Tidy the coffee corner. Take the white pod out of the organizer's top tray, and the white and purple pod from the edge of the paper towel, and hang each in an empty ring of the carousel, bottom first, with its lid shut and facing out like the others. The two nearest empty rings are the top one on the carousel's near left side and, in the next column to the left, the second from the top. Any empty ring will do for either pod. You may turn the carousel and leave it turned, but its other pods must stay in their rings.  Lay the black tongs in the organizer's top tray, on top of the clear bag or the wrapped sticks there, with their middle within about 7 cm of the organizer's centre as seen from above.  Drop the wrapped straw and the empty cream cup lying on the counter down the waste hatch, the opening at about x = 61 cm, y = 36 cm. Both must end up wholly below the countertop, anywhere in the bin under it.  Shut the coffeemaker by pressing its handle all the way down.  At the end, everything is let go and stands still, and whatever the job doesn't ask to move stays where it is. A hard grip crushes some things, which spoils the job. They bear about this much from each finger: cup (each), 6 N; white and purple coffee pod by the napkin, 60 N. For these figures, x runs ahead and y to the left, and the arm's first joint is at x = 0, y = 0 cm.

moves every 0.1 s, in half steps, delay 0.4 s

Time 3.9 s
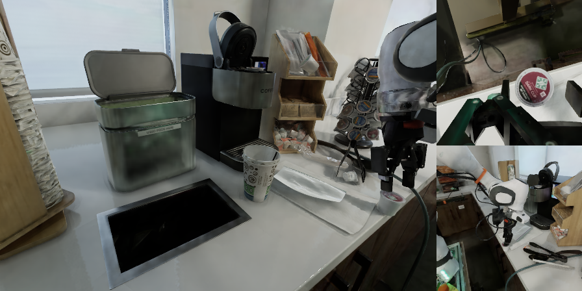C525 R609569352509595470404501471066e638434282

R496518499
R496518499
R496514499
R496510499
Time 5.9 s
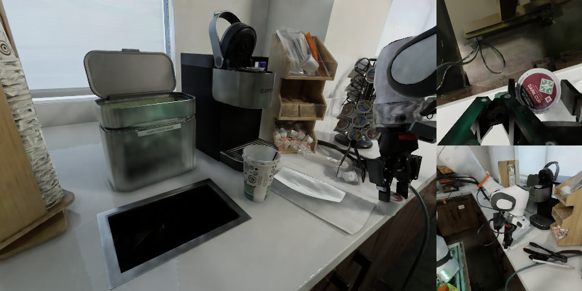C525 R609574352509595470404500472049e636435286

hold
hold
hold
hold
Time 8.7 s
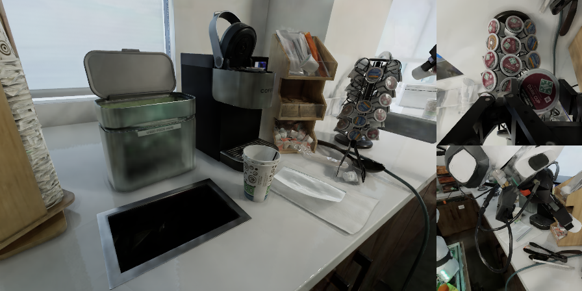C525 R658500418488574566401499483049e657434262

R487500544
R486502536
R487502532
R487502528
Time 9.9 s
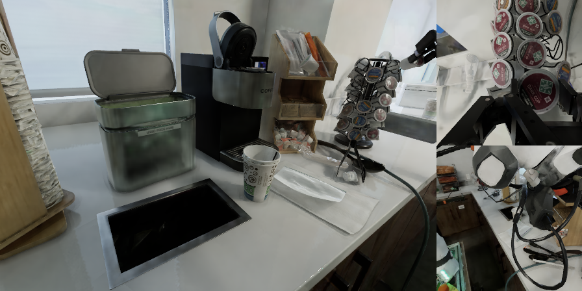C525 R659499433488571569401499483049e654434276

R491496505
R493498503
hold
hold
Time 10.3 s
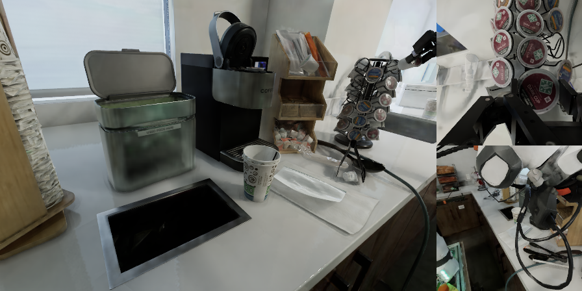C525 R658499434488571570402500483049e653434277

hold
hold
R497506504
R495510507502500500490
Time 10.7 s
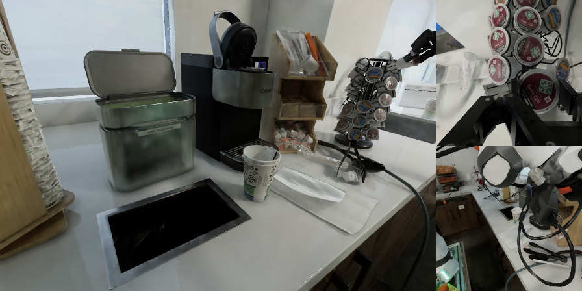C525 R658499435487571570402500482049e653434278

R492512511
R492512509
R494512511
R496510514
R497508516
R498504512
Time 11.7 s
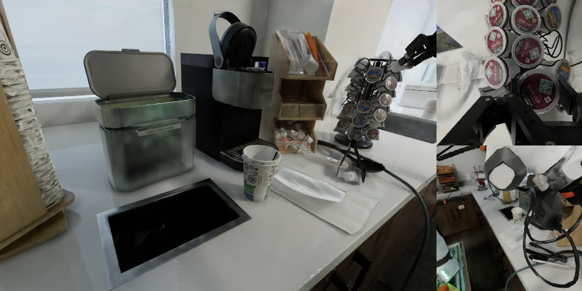C525 R656502437487570570402500482049e651434281

hold
hold
hold
R498506510500498502490
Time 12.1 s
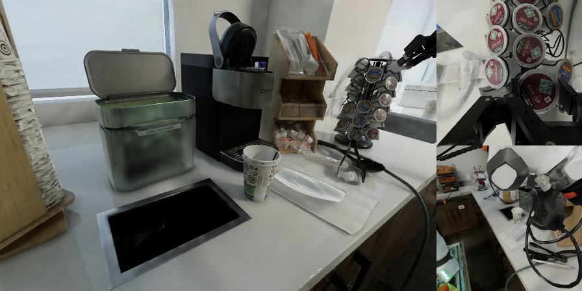C525 R656502438487570570402500482049e650434282

R497512522
R506512527500486500490
R514512527498474498490
R522508526498464498490
R529502523498458498490
R531498523498456498490
R529500523499456496490
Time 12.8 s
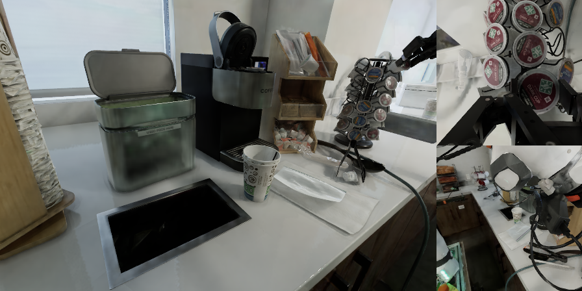C525 R656503440483569570403499477049e648435285

R521502520499468496490
R519508521497472495490
R515512519496474497490
R517512519494474497490
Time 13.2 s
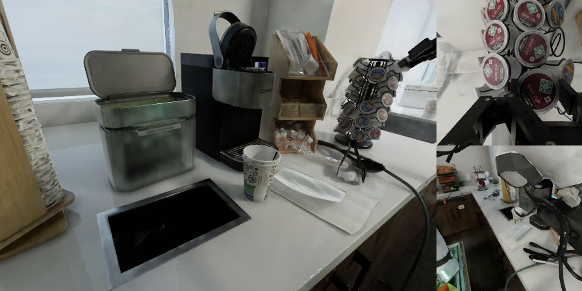C525 R660503443467568565410499456049e644436292

R515514519494482497490
R509516520496488499490
R501518520496492499490
R498518514496496501490
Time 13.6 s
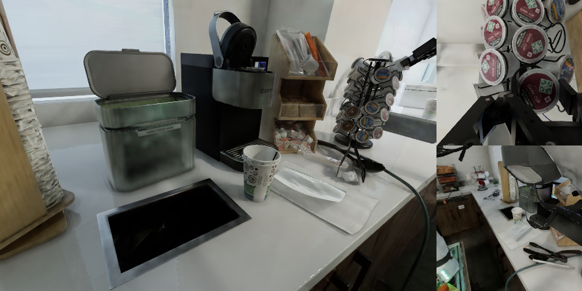C525 R662503445459568560417500443049e641439299

R499514506
R498512500495498503490
R496510497495498503490
R497510495495498503490
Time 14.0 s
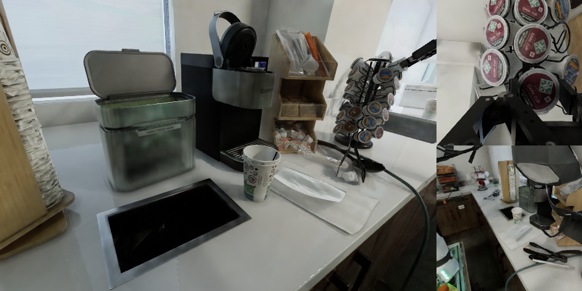C525 R663504448458569558420502440049e639441304

R497510495495498505490
R497510495495498503490
R496510497
R496510497
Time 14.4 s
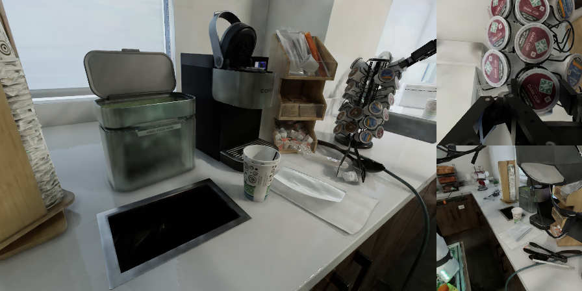C525 R663504449458569558420502440049e638442305

R496510497
R496510497
R496510497
R496510497496500499514
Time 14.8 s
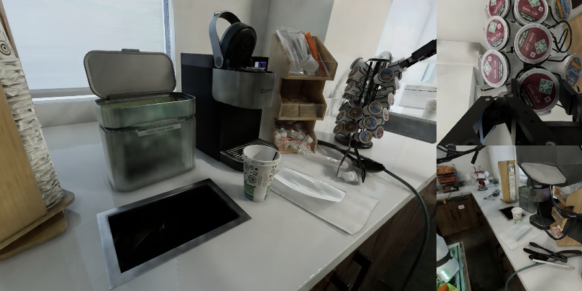C525 R663504448456569557421501439049e639442305

R496510497496500499513
R496510497496500499513
R500508500498502500507
R508498499
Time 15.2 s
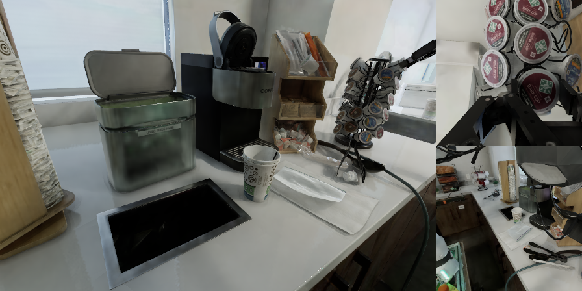C525 R663504448456569557421501439049e639442306

R511490498
R511486498
R508486499
R506488499
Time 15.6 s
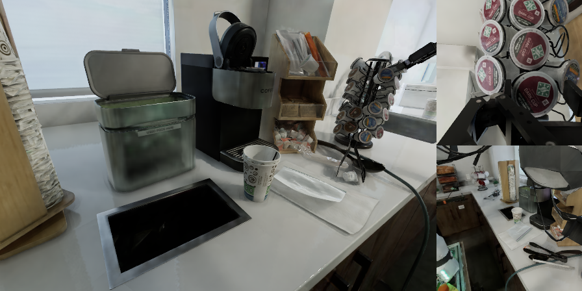C525 R661507448455570555422499438062e638442306

R502490498
R500494498
hold
hold
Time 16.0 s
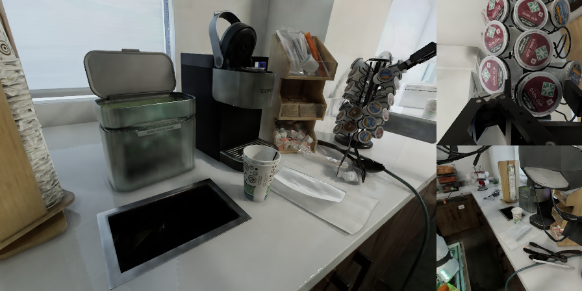C525 R662506449456570556421499439062e639442306

R498504498
R496506497
R496506497
R496506497
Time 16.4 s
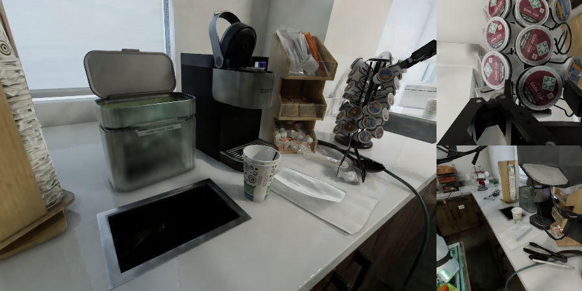C525 R663504449456569557421500439062e639442306

R498506498
R501504496
hold
hold
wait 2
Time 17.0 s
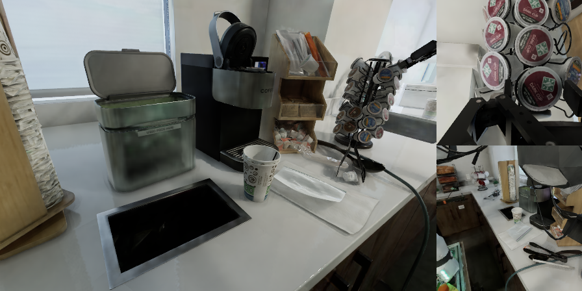C525 R662505449456570557421500439062e639442306

hold
R516484478
R531472456
R542460438
R507458434493512507491
R466462436486522514491
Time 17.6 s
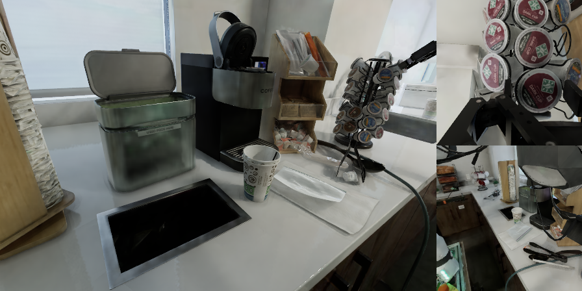C525 R663505448456570556421500439062e640441304

R424468443479530517493
R403474446474534520500
R425482462483526516500
R431480461483528516500
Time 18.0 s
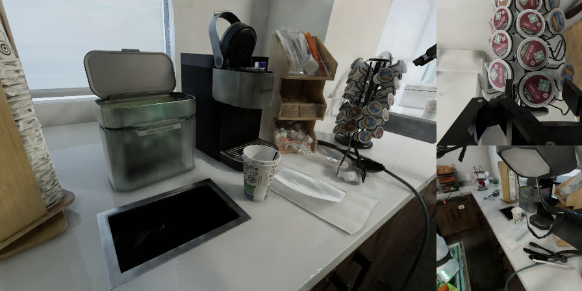C525 R668500440460573556417498444052e644438297

R436480457479532517500
R429478450475538518500
R421474449473540518500
R421474447473542518500
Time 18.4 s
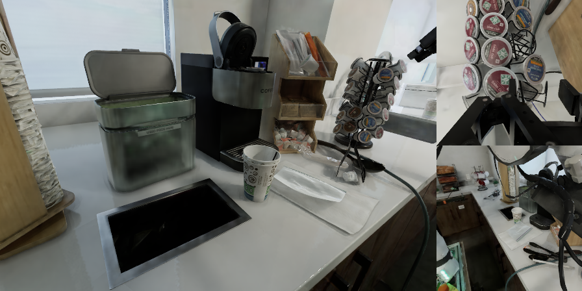C525 R656497434463576553410486458053e650435285

R425476448471544518500
R430480446469544517500
R432484445467544517500
R458494459474532512500
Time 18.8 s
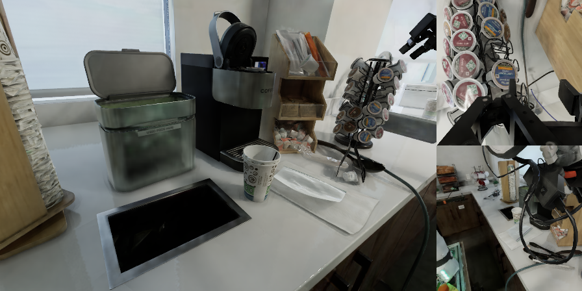C525 R643494427466580549406474478053e653434278

R458494459474532510500
R456496457470536511500
R443494450466540513500
R434490447463542514500
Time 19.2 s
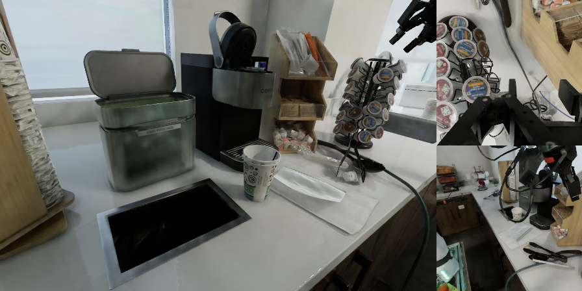C525 R630490421469583545406465500053e654434272

R434488455463544514500
R439488464463544514500
R445488479463546514500
R449490492462546512500
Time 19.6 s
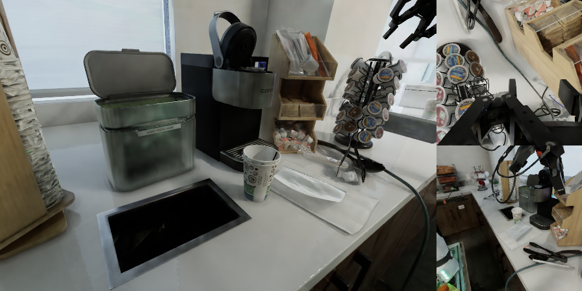C525 R620488414470587540411459521053e653433270

R452494510462546512500
R453500527459544514500
R452504545459544514500
R452508559459544516500
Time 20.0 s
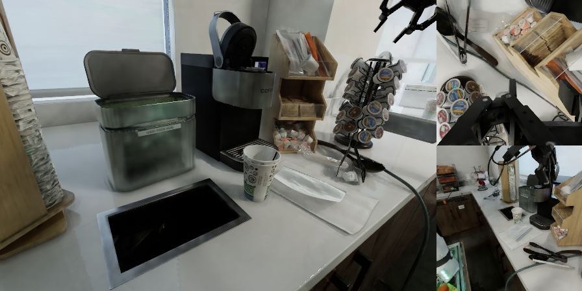C525 R609485407469589533422457545053e652433270

R450508569459544516500
R450508573459544516500
R451508577459544516500
R451508577461544516500
